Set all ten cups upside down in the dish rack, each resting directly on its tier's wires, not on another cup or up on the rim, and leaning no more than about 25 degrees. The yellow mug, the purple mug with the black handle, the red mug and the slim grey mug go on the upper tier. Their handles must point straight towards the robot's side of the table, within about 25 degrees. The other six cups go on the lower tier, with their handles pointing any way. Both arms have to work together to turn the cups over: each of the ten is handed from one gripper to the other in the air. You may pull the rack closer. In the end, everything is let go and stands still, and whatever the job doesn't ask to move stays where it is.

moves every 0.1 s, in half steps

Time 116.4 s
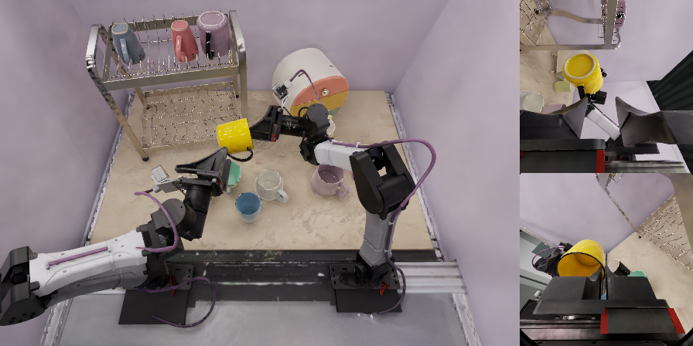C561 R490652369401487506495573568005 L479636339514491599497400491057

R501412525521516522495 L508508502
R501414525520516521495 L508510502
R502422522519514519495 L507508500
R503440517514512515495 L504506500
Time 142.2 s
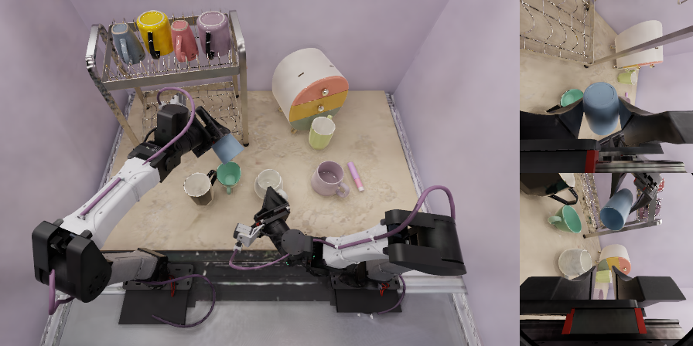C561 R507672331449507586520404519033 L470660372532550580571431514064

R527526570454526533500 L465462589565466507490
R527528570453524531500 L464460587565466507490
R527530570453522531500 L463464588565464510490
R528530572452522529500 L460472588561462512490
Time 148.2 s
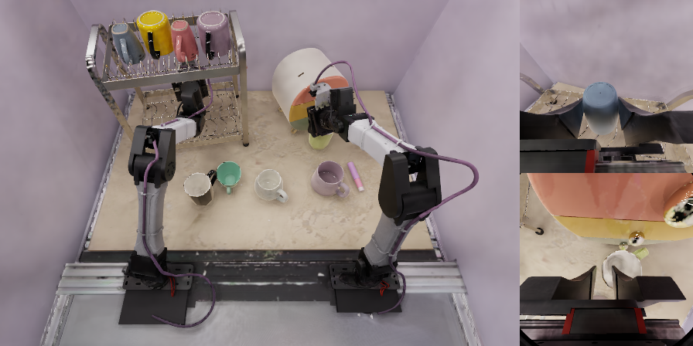C561 R549686401470568567591499541033 L432678448467502594594501533064

R498526489 L499528491
R498524489496500498466 L499528491496500500523
R497516495496500498466 L500526493496500500523
R497506499499500498479 L500516496497500499522
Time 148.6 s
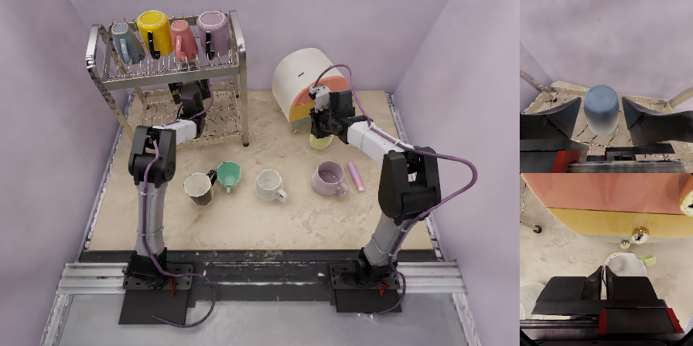C561 R549688401470568567591499541006 L432680447467502594594501533084

R502506496498500497494 L501510497
R501506497497500499494 L501510497
R501506497497500499494 L500508500
R501506497 L500506500
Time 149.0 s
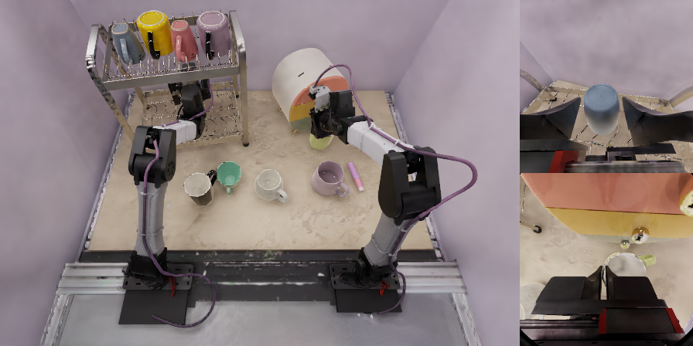C561 R549688401470568567591499541006 L432680447467502594594501533086

R500490488 L507496484
R502474480 L512484469
R504440446505496497494 L522456440
R510408412511492495494 L526402423506498499500
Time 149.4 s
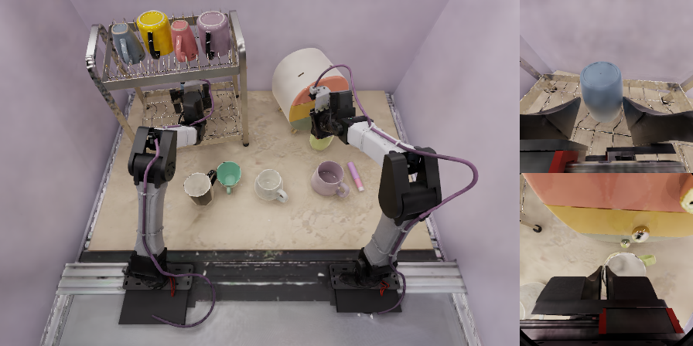C561 R550688398470569566591500542006 L433690441468511594595506532086

R508410418511492495494 L526368442517498497500
R503412451514494496494 L517362471523496495500
R497422499522494498494 L504402491518496496500
R495436515522496498494 L496452493509494499500
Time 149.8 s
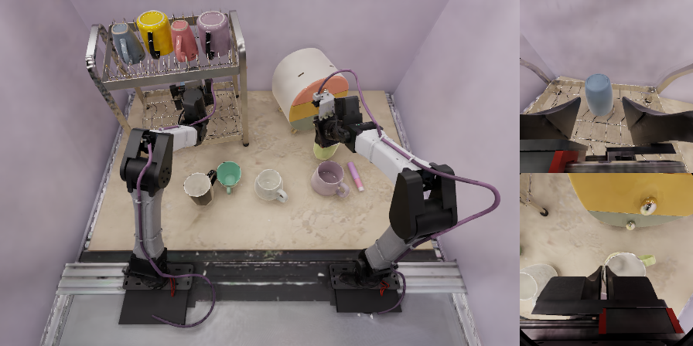C561 R551685388470572563590500543006 L437677437469505595595503530086

R495438515521496499494 L494466494504494500500
R495438515521496499494 L494466494504494500500
R498438515521496499494 L495466496504496500500
R498442515519498500494 L495468496
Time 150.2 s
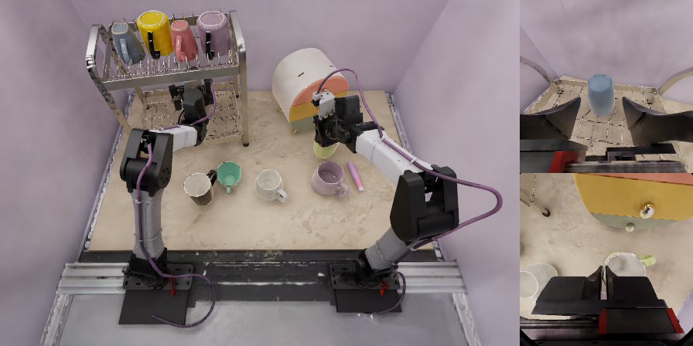C561 R550682388470570565590498544006 L436676436467504594594503533086

R498454515517500501494 L498470497
R498472515510500501494 L499478498
R498484515507500500494 L502492499
R498492513 L501506502
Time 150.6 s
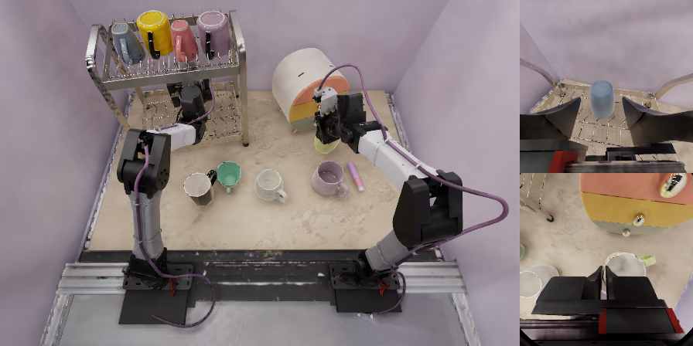C561 R550677389470567568589495545006 L436671436467502594594501533086

R499496510 L501510502
R500500507 L501508502
R499504503 L501506502
R499504503 L501506502
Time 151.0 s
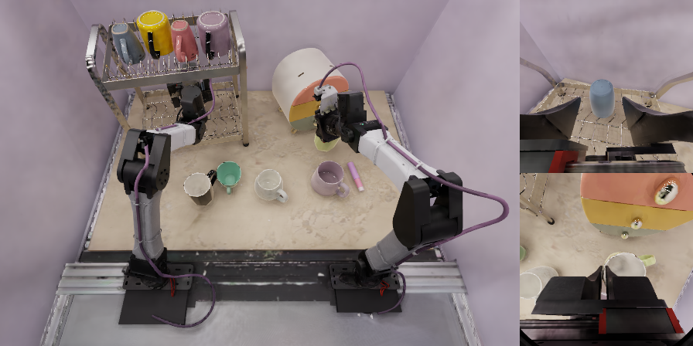C561 R550676389469565569589495544006 L436672436467503594594502533086

R499506503 L501504502
R500506500 L504504502
R500508500 L501504502
R500508500 L501504502
R500508500 L501504502
R500508500 L501504502
R500508500 L501504502
R500506500 L501504502
R500504500 L501504502
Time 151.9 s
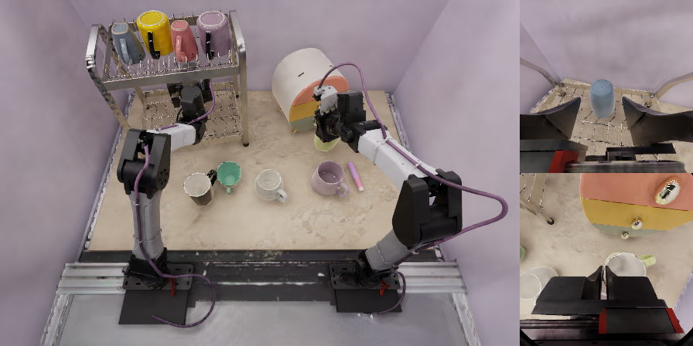C561 R550677390469566569589495544006 L436672436467503594594502533086

L501504502
L499504503
R496478479508496498494 L510514478501502497471
R493456458516490495494 L519522451500504496471
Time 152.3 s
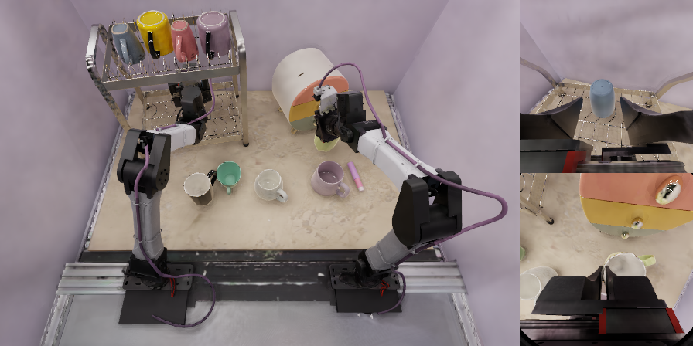C561 R550677390470566569589495544006 L436672436467503594594502533077

R493450450517488494494 L521524443499504494479
R489436436525482492494 L529506428500506488500
R488434437529480487494 L532472426508506483500
R488460446523482488494 L525454438512504481500
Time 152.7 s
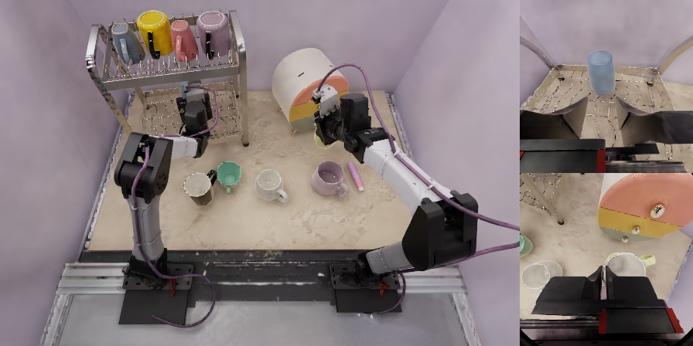C561 R548668384466559574586487550006 L439683425470512595595506530057

R482468448524478485494 L526458435510506478500
R480470451527476483494 L526472431505508474500
R485480460523480484494 L521486438501506478500
R477474458529478482494 L526486435496510474500
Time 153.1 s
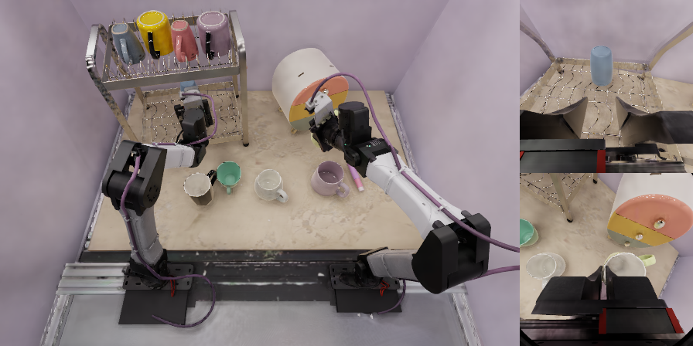C561 R543662376460552575577475558006 L442680415473513595596497527057

R474468462535474481494 L532488429492512472500
R467474457539470479494 L535498411485516467500
R461472456542468477494 L539496406481518465500
R457474461545468477494 L539494411477518462500
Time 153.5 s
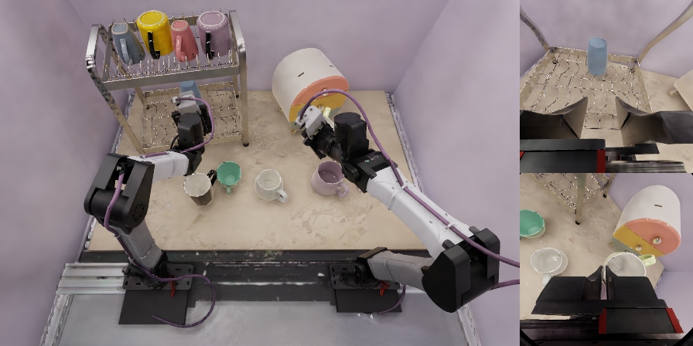C561 R536659370453545576565459564006 L446677404482521596597487521057

R458476465546466476494 L539500411473520463500
R457482468549466477494 L539504411468520463500
R459482471549468477494 L538508409464522464500
R455482472550466479494 L538506409461522463500
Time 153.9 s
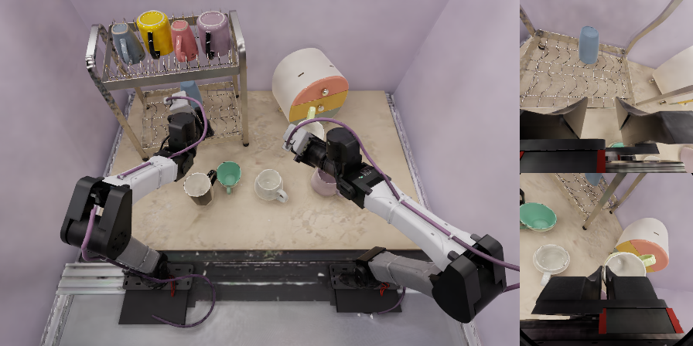C561 R528659364443537573547441566006 L451672393495532595595473514057

R453480473551466480494 L535506408458522462500
R454482474553466479494 L534500409458522462500
R452484471554464481494 L531490413457522461500
R451484469554464481494 L530472418457520461500
